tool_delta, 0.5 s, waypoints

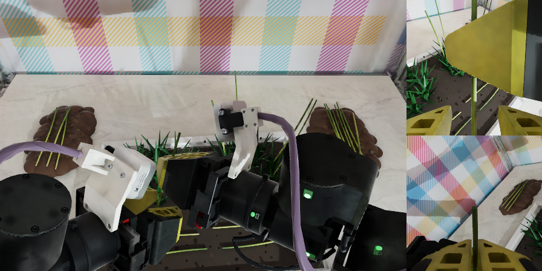R -44 313 242, -85 10 51, 47 58 67, 3. L -52 361 215, 64 40 66, 75 -14 -65, 39. Camera 585, 0 73 68, 100 0 0

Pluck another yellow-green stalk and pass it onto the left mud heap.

R500500500500500500498 L495500507498501501502
